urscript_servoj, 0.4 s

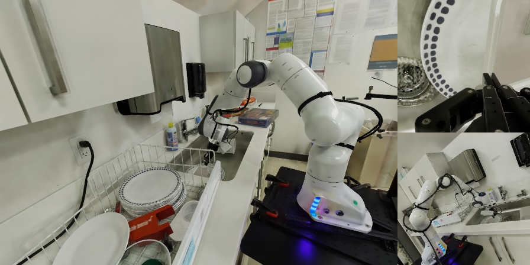R joints -19 48 4 -107 54 164 -72, 623 -165 69, 29 20 -93, -9 98 18, 3. Camera 46 682 690, 55 -75 -36, -82 -57 -7
servoj([-0.3247, 0.8393, 0.0662, -1.8760, 0.9369, 2.8576, -1.2648])
rq_move(246)

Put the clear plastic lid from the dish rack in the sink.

servoj([-0.3593, 0.8874, 0.1042, -1.8445, 0.9744, 2.9192, -1.3172])
rq_move(150)
